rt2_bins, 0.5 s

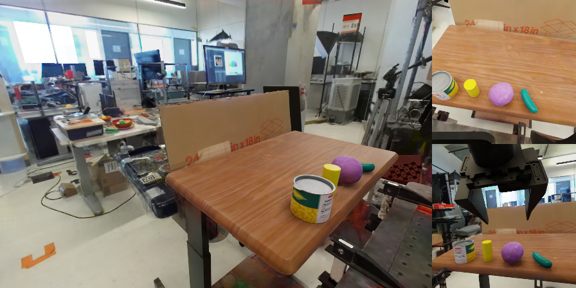R 319 -67 147, 78 13 -61, 20 -98 4, 74. Camera 260 439 240, 75 -57 -33, -61 -80 -1

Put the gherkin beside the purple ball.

0 125 130 123 129 132 127 0
